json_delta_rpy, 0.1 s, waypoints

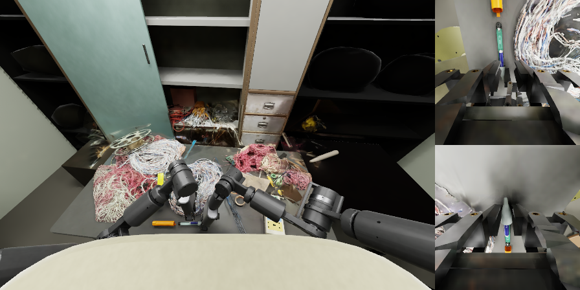R 387 71 20, 1 27 -96, -100 2 -1, 17. L 405 114 90, -1 -3 -100, 100 -4 0, 23. Base. Camera 115 -1 800, 73 0 -68, 0 -100 0

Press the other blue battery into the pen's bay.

{"right": {"position": {"x": -0.5, "y": 0.4, "z": 0.4}, "rotation": {"roll": 0.7, "pitch": 0.0, "yaw": 0.1}, "grip": 0.00}, "left": {"position": {"x": 64.0, "y": 12.6, "z": -16.7}, "rotation": {"roll": 2.1, "pitch": 0.4, "yaw": -10.2}, "grip": 0.32}, "base": {"forward": -0.2, "left": 0.2, "turn_left": 0.0}}
